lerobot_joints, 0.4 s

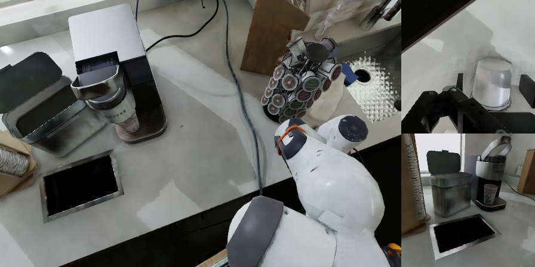R joints -46 20 -16 -127 14 160 -31, 276 -546 22, 10 -22 -97, 69 72 -9, 70. Camera 226 -51 860, 32 -17 -93, -47 -88 0
{"j1.pos": -45.6, "j2.pos": 19.8, "j3.pos": -16.3, "j4.pos": -126.9, "j5.pos": 14.2, "j6.pos": 159.9, "j7.pos": -30.9, "grip.pos": 79}

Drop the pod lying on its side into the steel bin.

{"j1.pos": -45.6, "j2.pos": 19.4, "j3.pos": -16.3, "j4.pos": -127.3, "j5.pos": 14.2, "j6.pos": 159.9, "j7.pos": -30.9, "grip.pos": 80}
